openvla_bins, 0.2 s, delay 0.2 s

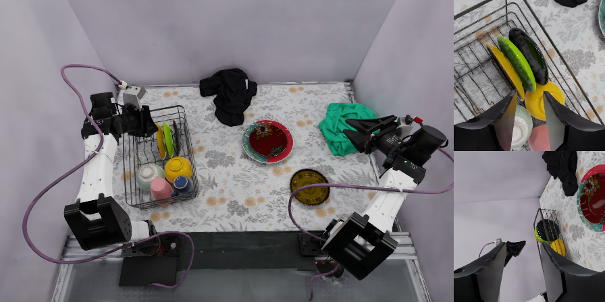R 369 -75 790, -45 -66 60, 16 61 78, 42. L -258 -84 901, 42 -29 86, 91 20 -37, 32. Camera 960, -3 -51 -86

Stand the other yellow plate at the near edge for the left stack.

128 128 128 128 128 128 120 121 127 133 117 130 112 89
